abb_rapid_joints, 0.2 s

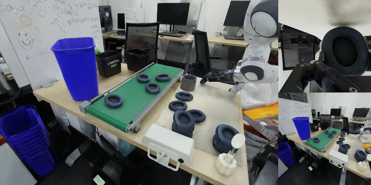R joints 3 58 -44 -109 140 111 -135, 650 -351 66, 91 8 -41, -9 100 0, 76. Camera 180 481 465, 72 -45 -53, -53 -85 0
MoveAbsJ [3.0,57.9,-44.0,-109.3,140.3,110.6,-135.4], vmax, fine, tool0;
g_MoveTo 75.9;

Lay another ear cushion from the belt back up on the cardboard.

MoveAbsJ [3.0,57.9,-44.1,-109.2,140.2,110.6,-135.3], vmax, fine, tool0;
g_MoveTo 55.4;
